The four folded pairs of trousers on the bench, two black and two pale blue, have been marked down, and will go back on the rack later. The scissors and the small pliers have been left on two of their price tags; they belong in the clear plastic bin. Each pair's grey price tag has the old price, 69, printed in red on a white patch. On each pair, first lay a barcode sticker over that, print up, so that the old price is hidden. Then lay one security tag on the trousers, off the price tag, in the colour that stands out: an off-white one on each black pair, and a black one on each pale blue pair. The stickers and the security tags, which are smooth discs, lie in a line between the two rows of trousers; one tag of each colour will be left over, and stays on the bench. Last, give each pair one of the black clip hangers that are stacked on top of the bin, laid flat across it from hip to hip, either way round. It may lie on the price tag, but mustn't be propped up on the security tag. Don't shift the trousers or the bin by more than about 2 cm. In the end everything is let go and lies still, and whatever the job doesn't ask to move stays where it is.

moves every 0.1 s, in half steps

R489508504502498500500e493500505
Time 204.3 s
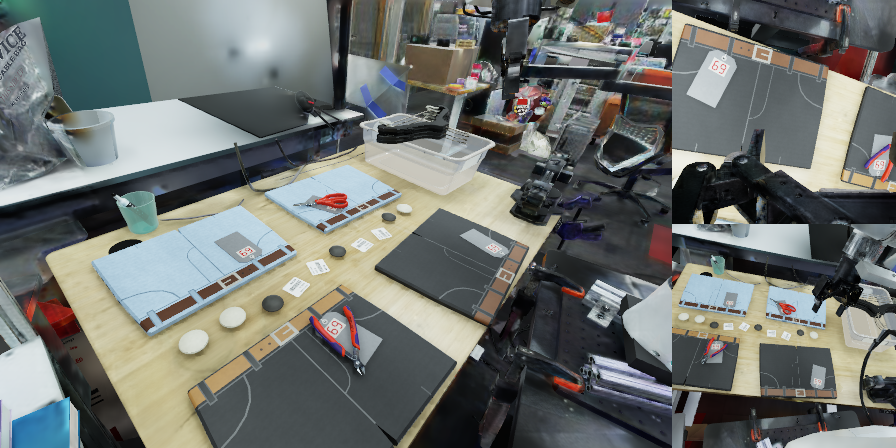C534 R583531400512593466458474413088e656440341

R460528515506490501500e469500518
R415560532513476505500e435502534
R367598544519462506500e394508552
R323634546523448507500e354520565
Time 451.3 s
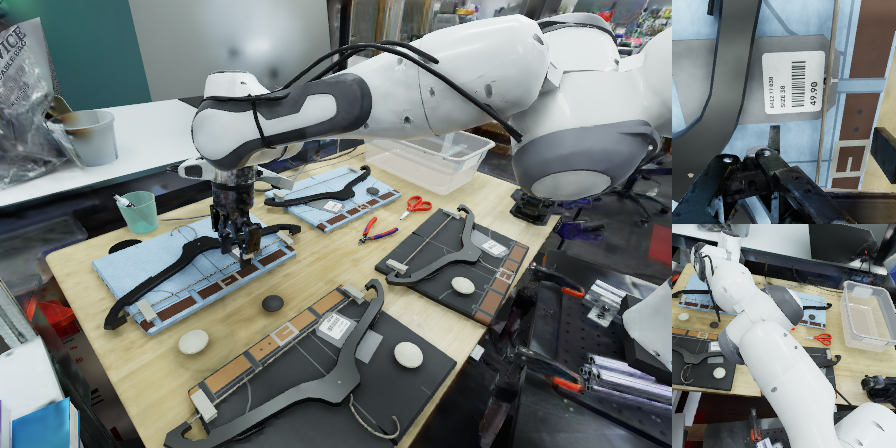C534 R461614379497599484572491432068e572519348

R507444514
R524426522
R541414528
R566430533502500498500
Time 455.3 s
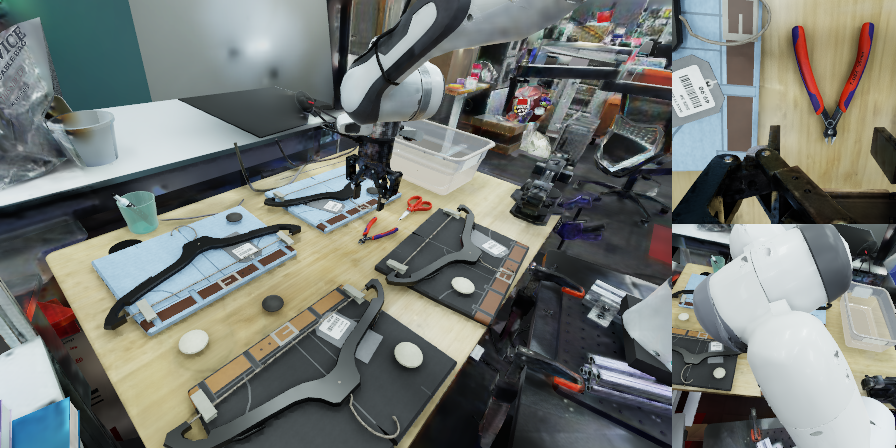C534 R531599420500600500573500432068e587473335

hold
hold
R498504502
R498504502
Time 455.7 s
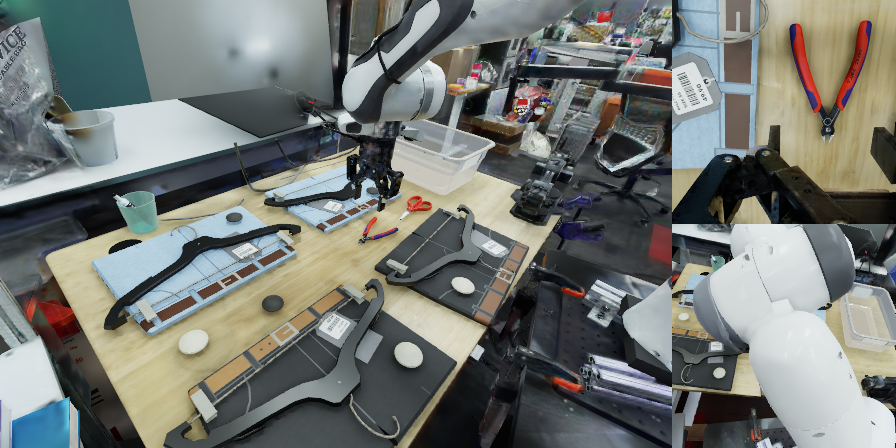C534 R531599420500600500574500432068e587472335

R497502503
R497502503
R499502504
R499502504
R499502504
R507528497502498498500
R514552491502494498500
R519572488502492498500
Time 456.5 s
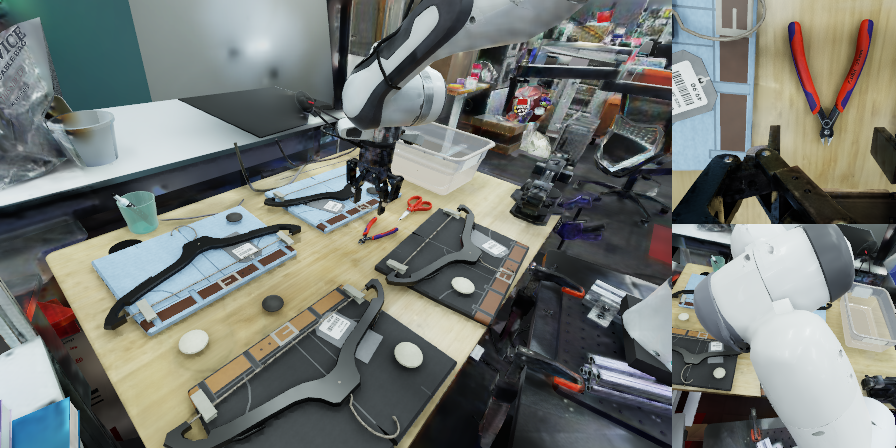C534 R532602419500600500575500434068e587473336

R521576490500492500500
R515570495500494502500
R508550500
R503540503
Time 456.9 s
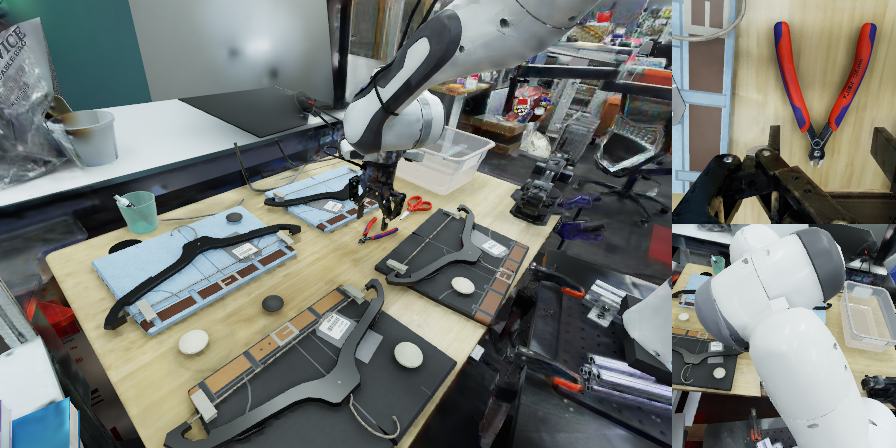C534 R535611417501600500577499437068e584476337

R500534502
R497532503
R497532503
R497530505
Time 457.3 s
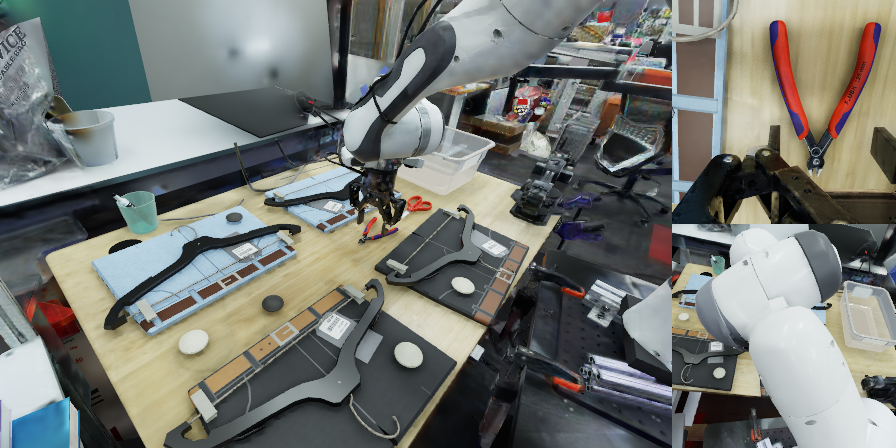C534 R535615417501600500577499437068e583478337

R497530505
R494530507
R494528507
R492522508
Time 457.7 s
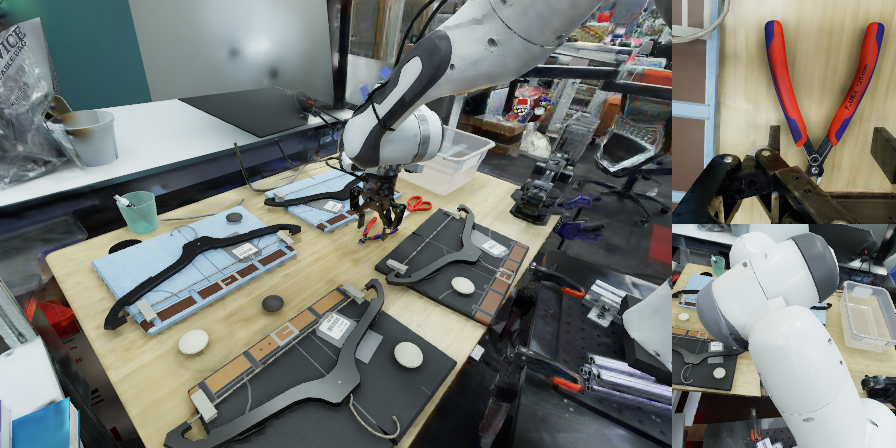C534 R536618416501600500577499437068e583479338

R492516508
R492512508
R490510508
R492510506
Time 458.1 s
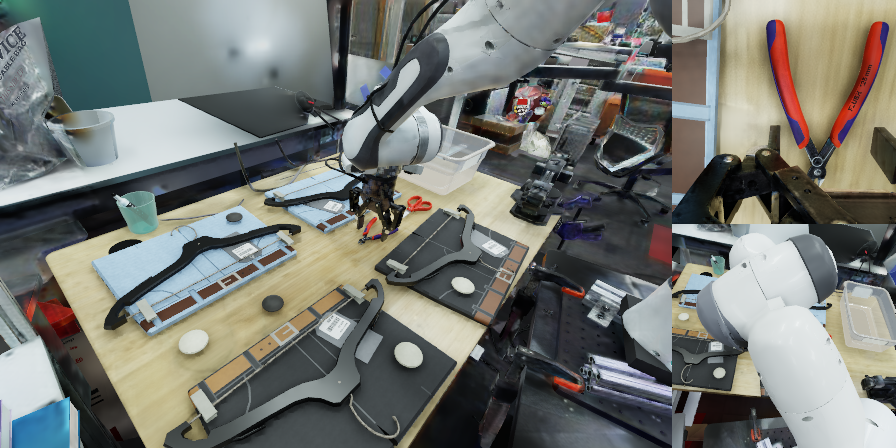C534 R535618417500600500577500437068e582480338

R494510507
R497508505
R499504504
hold
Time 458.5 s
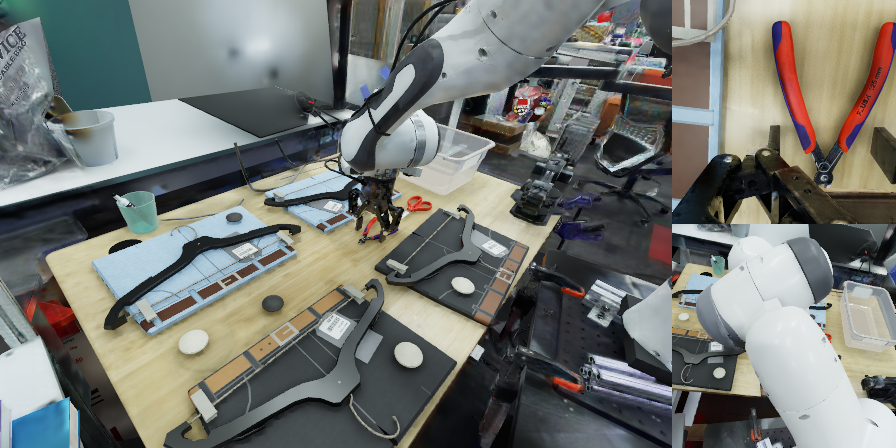C534 R535620417500600500577500436068e581482338

hold
hold
hold
hold
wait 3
